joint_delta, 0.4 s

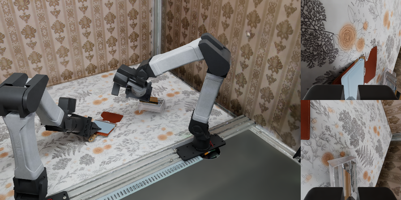R joints 46 80 52 -40 44 -13, 262 -216 120, 68 -30 -67, 48 -51 72, 0. L joints -36 100 35 25 13 -80, 271 12 22, 47 -62 -63, 39 -50 78, 0. Camera -630 252 762, 74 -39 -55, -47 -88 0

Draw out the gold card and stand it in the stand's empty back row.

R491511461547496486500 L496501495493490502500
